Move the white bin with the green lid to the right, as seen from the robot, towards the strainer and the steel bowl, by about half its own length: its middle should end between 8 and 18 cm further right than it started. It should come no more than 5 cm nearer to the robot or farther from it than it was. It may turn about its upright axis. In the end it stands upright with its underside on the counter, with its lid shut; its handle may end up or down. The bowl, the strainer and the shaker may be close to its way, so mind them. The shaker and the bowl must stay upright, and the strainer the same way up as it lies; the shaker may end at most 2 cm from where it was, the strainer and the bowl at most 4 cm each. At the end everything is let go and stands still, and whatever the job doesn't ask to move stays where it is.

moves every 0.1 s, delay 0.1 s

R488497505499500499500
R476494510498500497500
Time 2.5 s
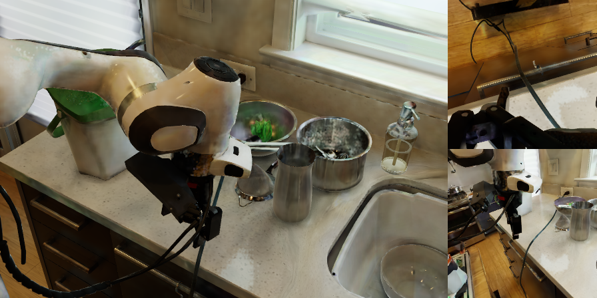C537 R476679421480598501434485574083e388578367

R463491515498501496500
R455487517498501495500
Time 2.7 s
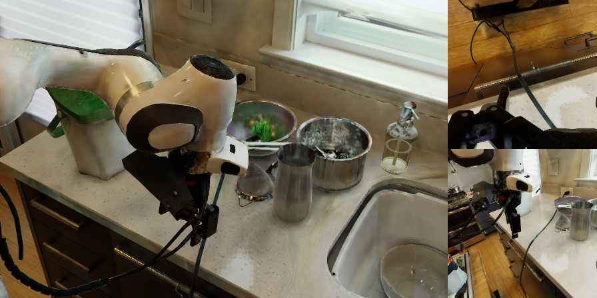C537 R474679423480598500434486574083e386579366

R451485516498502494500
R459487509498502495500
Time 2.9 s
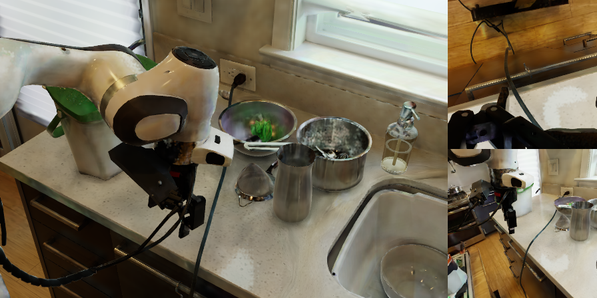C537 R468678427482598499434489574083e383579364

R458487508498502496500
R457488509498502496500
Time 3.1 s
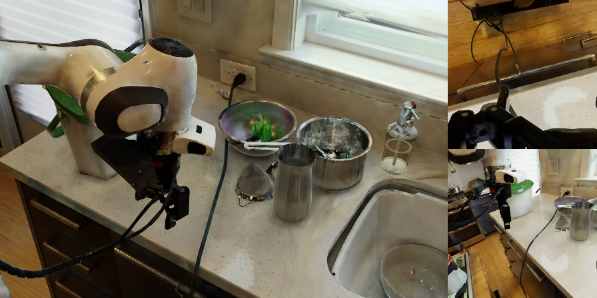C537 R462677429485599498434491574083e379581361

R453489512497502496500
R460491510498502497500
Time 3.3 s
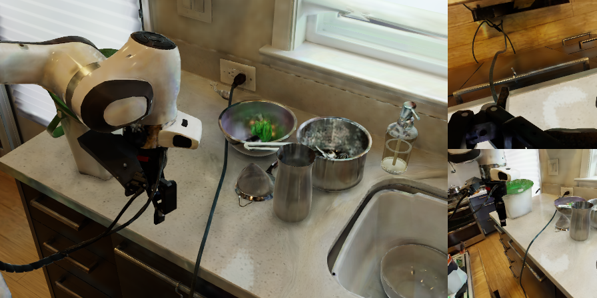C537 R457675431487599497434494575083e375582359

R458491512498503498500
R457491513498503498500
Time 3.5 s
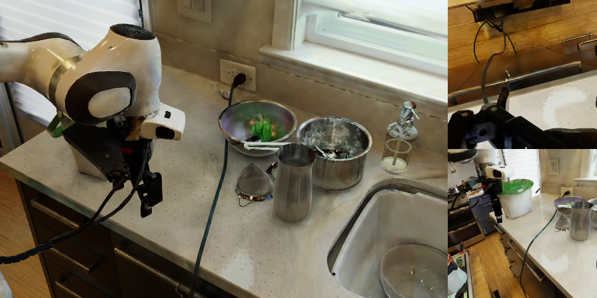C537 R452674434489599495434496575083e373583357

R453491515498503498500
R461492512498503498500
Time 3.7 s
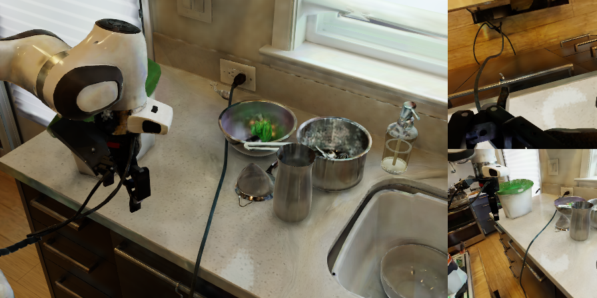C537 R446673437490599494434498575083e371585355

R461493512498503498500
R459493513498504498500
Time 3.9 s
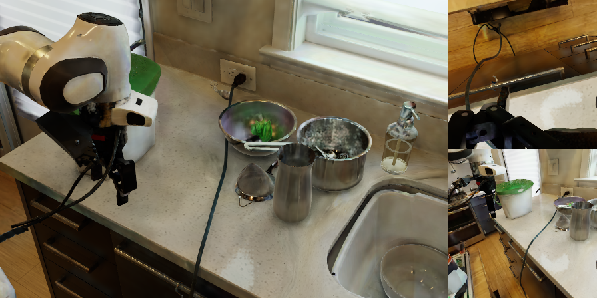C537 R441672440492599493435500576083e369586354

R455493516498504498500
R462494512498503498500
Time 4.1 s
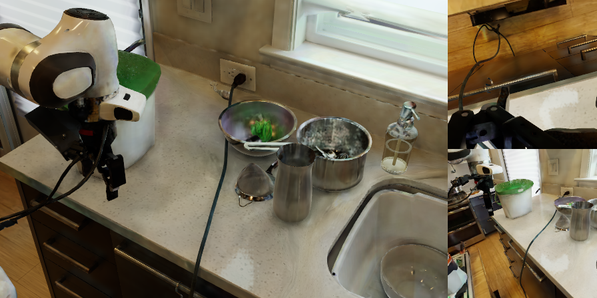C537 R435672442493599493436501577083e368586353

R462495513498504498500
R461495515498504498500
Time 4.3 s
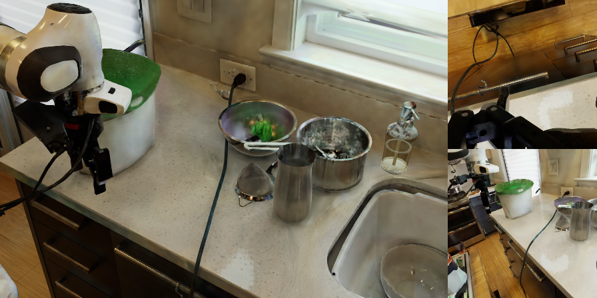C537 R430671445495600492436503577083e367587352

R457495518498505498500
R464495514498504499500
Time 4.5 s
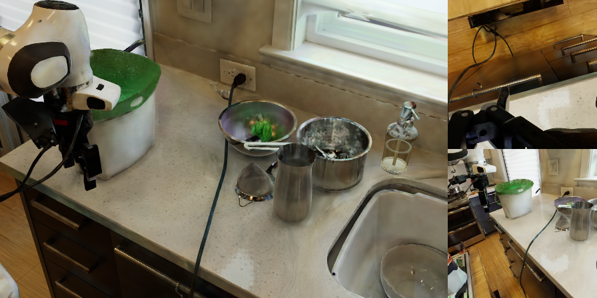C537 R425671448496600491438504578083e367587351

R464494517498504499500
R464493520498505499500
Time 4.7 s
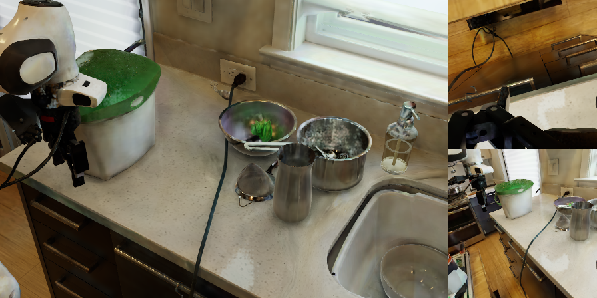C537 R419672451497600491439506579083e367587351

R460494524497506499500
R466494521497505499500
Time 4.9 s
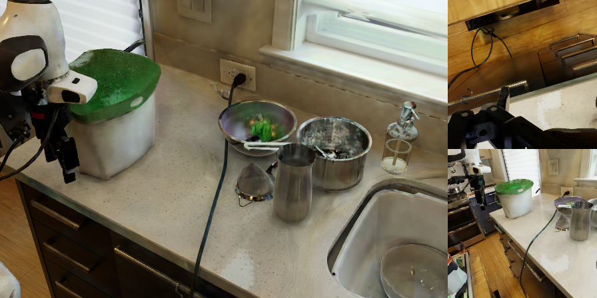C537 R414671454498600491440506580083e366587352

R466496524496505499500
R465498527497506500500
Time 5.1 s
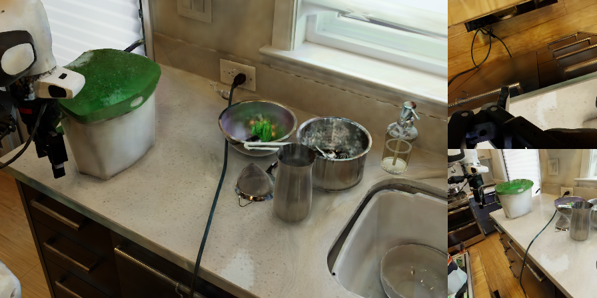C537 R409671457500599490442508581083e366587353

R462499531497507500500
R468499527497506500500
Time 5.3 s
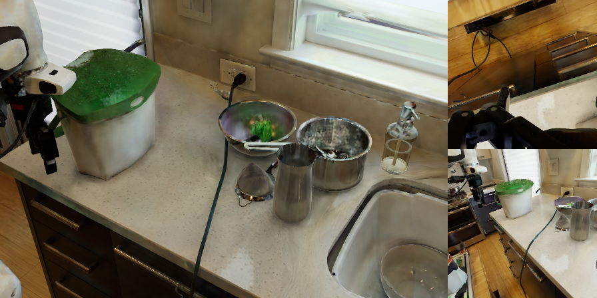C537 R405672460501599489444510583083e367586355

R469501530497506499500
R469502534498507499500
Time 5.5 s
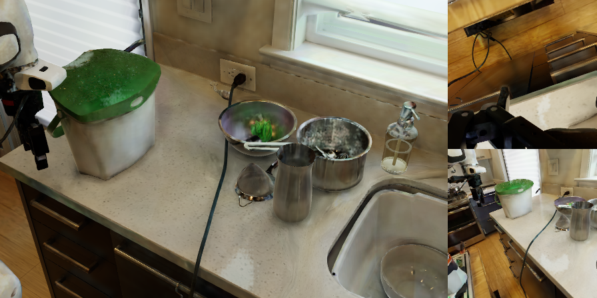C537 R400672464502599487447511584083e367585358

R466503539499508499500
R472503534499507500500
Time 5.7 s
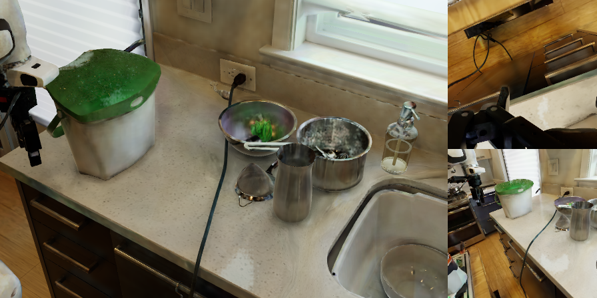C537 R396673467503599487449513585083e368584361

R473504537499508499500
R475506540499509498500
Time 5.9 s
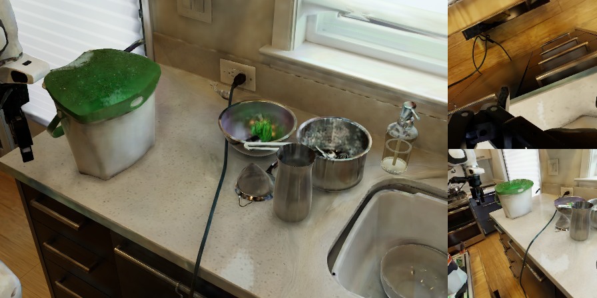C537 R391673472504599486452514587083e370582365

R474507545500510497500
R480506538499508498500
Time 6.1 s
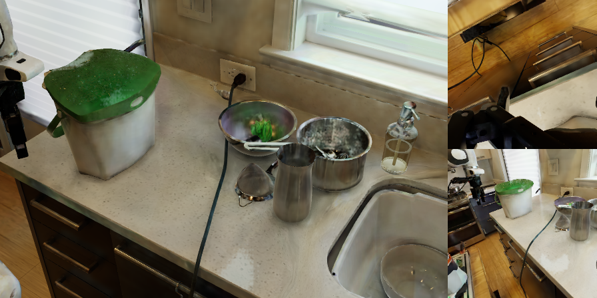C537 R387675476504599486456514589083e371581369

R484507541499508496500
R486507544500510495500
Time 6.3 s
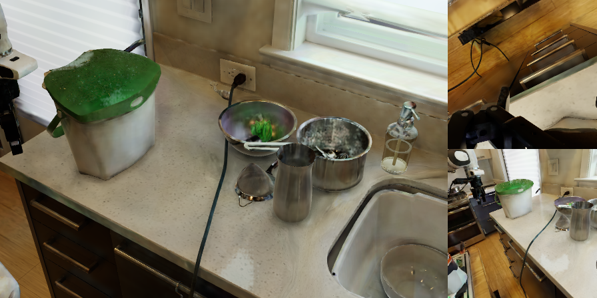C537 R384676481506599486460515590083e373580375

R485509550500511494500
R487507542500509495500
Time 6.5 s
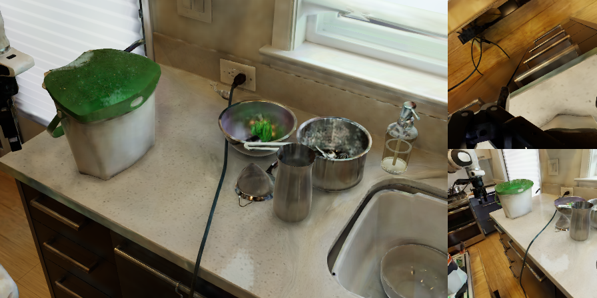C537 R382678486509599486464517592083e375579380

R490508545501509494500
R493508549502510493500
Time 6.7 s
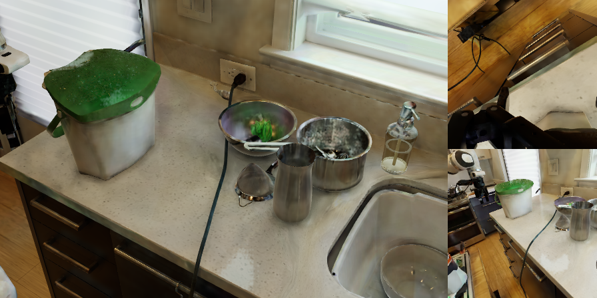C537 R380679492512598485469518593083e378579387

R494509554502512491500
R493508545502509495500
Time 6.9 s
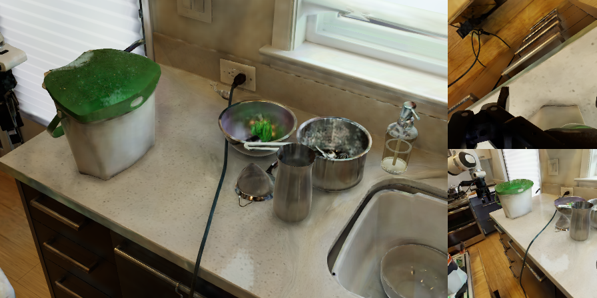C537 R380680498517597486474518595083e383579393

R496508546502510494500
R502506547502511491500
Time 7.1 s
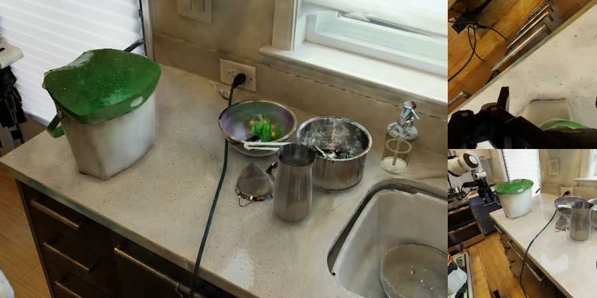C537 R380682504521597488479517596083e389580401

R503505544501511489500
R504504546502511487500
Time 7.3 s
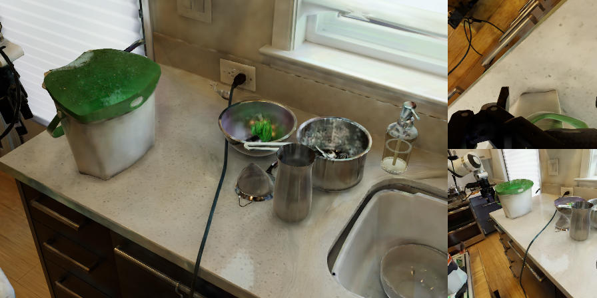C537 R381683510527596489484516598083e394582408

R508504547502511484500
R509503540502510486500
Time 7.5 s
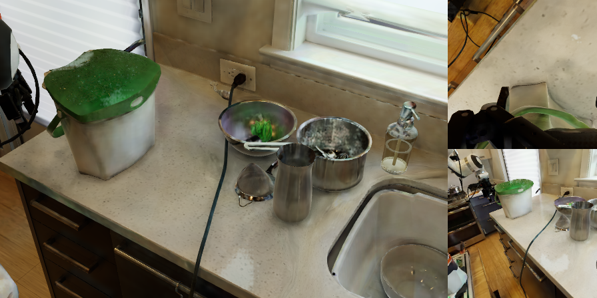C537 R382684516533594489490515598083e399585416

R512501540502509484500
R517499542503509481500
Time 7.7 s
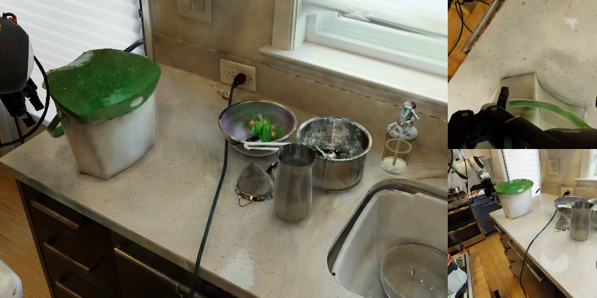C537 R384685522541591490495513599083e400589423

R514497533502508485500
R515496533503508484500
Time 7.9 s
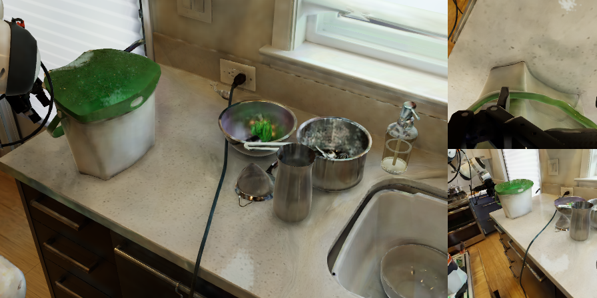C537 R387685528549587490499512599083e400593428

R518493534503507481500
R516492527502506484500
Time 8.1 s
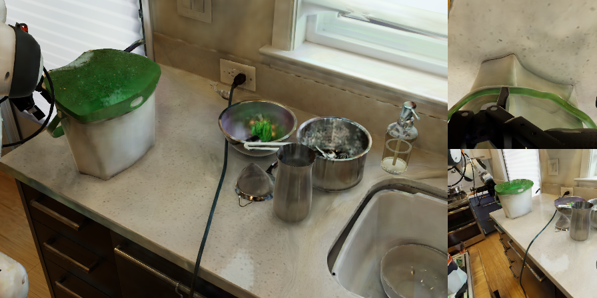C537 R389685532555583490503510600083e399596433

R514493526502505485500
R514493523502505485500
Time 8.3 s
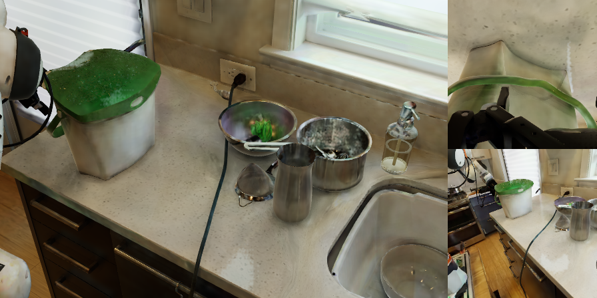C537 R392684536562578491505508600083e397600437

R515491522503505485500
R512493518502505488500
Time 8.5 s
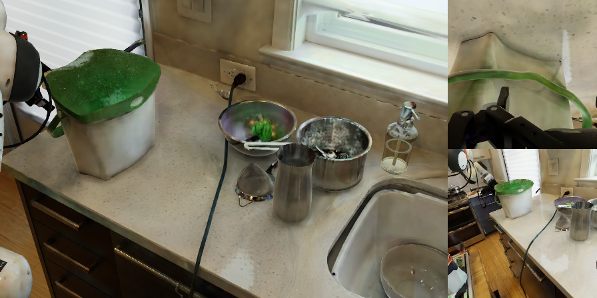C537 R394684539568573491507505600083e395603440

R509493515501504489500
R508493513501504491500
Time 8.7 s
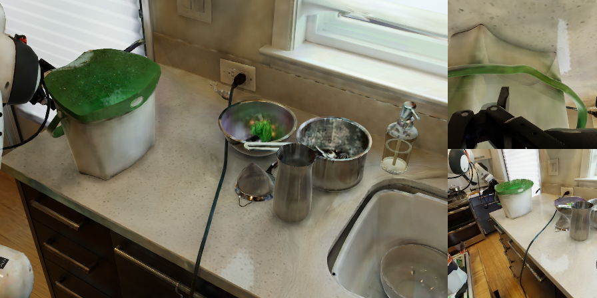C537 R396683541572569491509504600083e393605442

R508492512501503492500
R507493510501503492500
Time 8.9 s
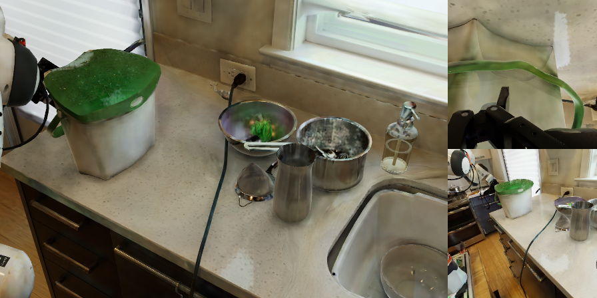C537 R397683543575566491509503600083e392607444

R506493508501503493500
R506493508501503493500
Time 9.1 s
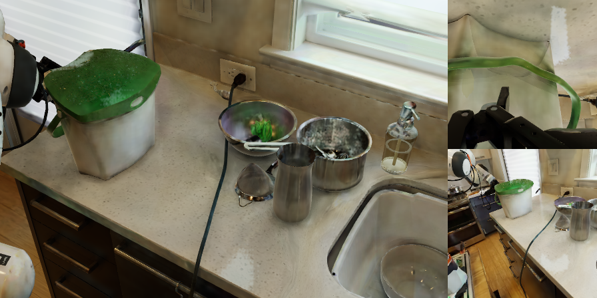C537 R399682545577563491510502599083e391608445

R506493508501503493500
R505494506500503494500
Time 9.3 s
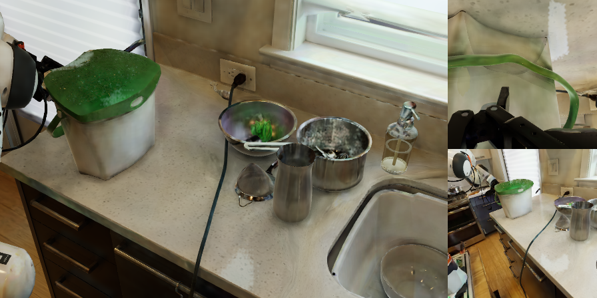C537 R399682546579561492510501599083e390609446

R503495504500502496500
R501496502500502497500
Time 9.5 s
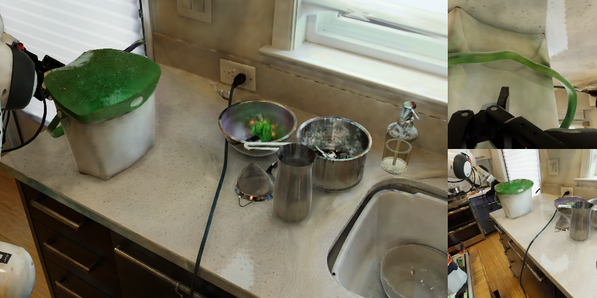C537 R400681546580559491511500599083e390610446

R501495501
R501495500
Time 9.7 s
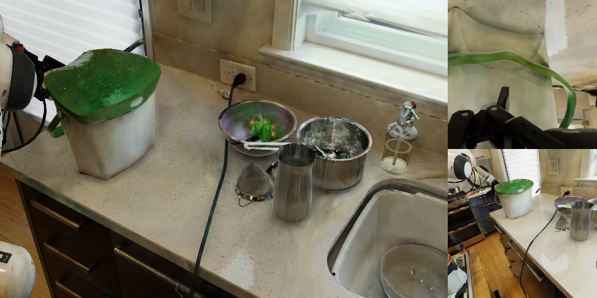C537 R400682547580559492511500599083e390611447

R501495500
R500497501
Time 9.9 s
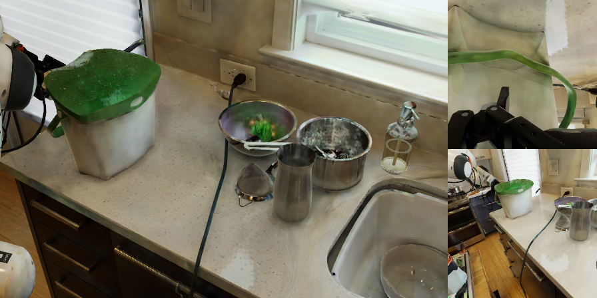C537 R400681547581558491511500599083e389611447

hold
hold
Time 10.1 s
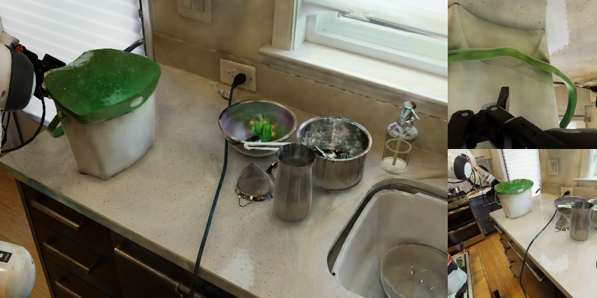C537 R400680547581558490512500599083e389611447

hold
hold
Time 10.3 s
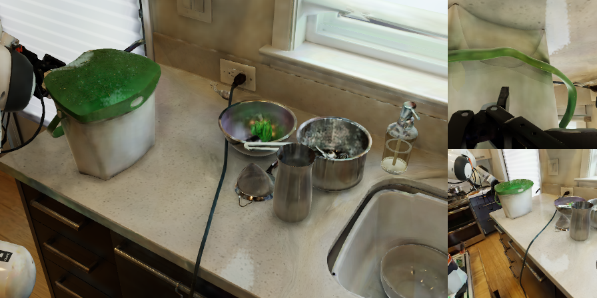C537 R400680547581557490512500599083e388612448

hold
hold
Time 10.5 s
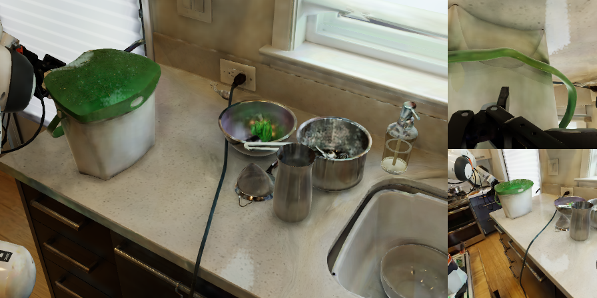C537 R400681547581557490513499599083e388612448

hold
R510501495499499498500
R519502490499498496500
R531507484498496493500
R540510477498495491500
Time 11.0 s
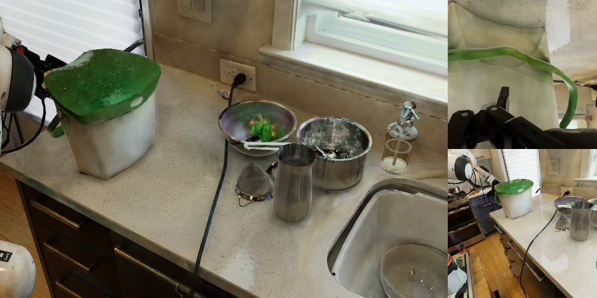C537 R403681547582556489513500599083e389612448

R534508479499495492500
R532506476500495495500
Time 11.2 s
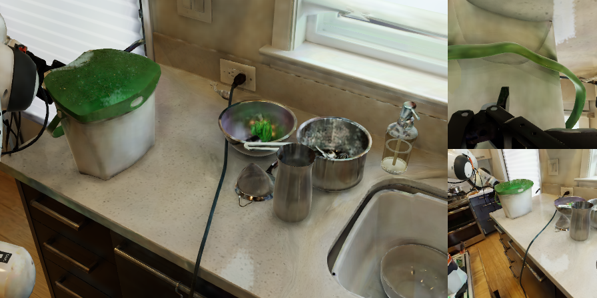C537 R408683544585551489512502599083e390611447

R529504474501495498500
R529501470502496500500
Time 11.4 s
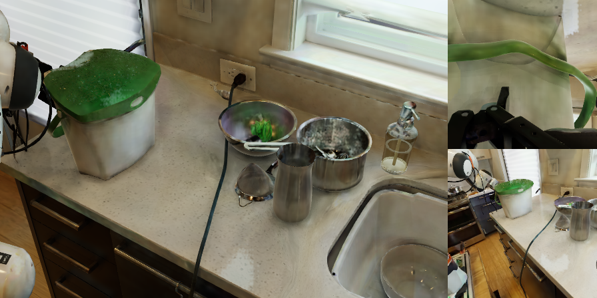C537 R412684542587548489512503599083e392609446

R531499467502496501500
R531499463502497501500
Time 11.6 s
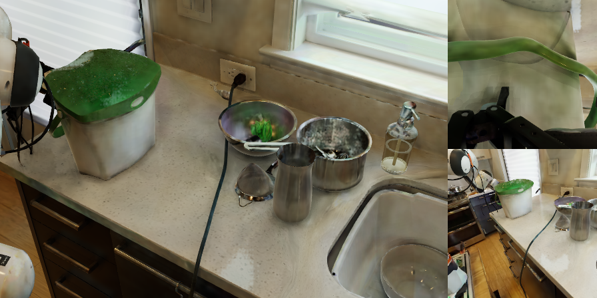C537 R416685539587548490511502599083e394606443

R532499460501498501500
R532500457
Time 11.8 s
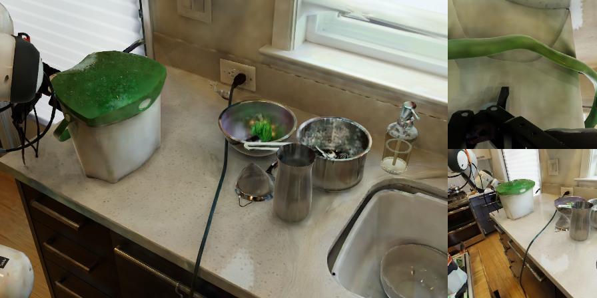C537 R420684536588547490510502599083e396603440

R531501456
R530502456501498502500
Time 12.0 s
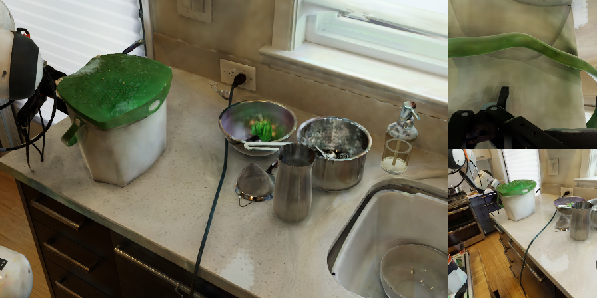C537 R424684532588547490510502600083e397599437

R530502455501498503500
R527502457502499503500
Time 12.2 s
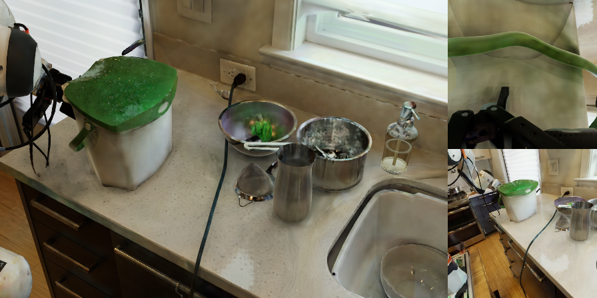C537 R429684528588547491509502600083e398596433

R525502459502499503500
R519502465
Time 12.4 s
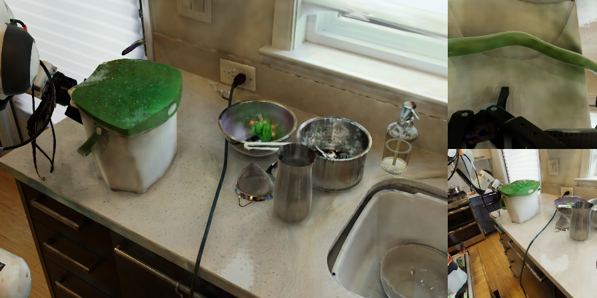C537 R433684524588547491509502600083e399593429

R514503470
R508503476
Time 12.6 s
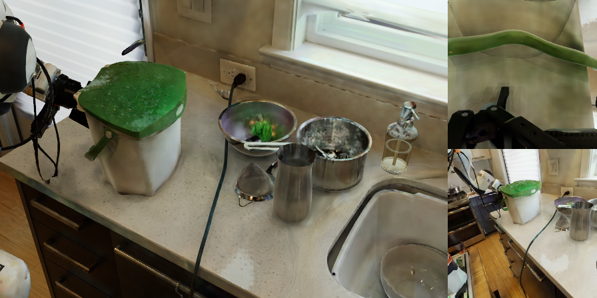C537 R435683521588547492509501600083e399591426

R505504481
R495500486
